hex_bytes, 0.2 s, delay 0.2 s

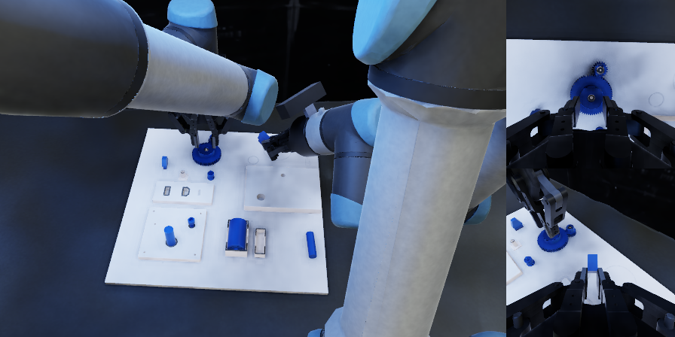R 54 637 630, -49 69 53, 73 0 68, 11. L -84 658 657, 1 100 1, 100 -1 -1, 28. Camera 717, 2 75 66, 100 -2 0

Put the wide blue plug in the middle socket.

800800800800800800FFB8009187757D87D7604A99
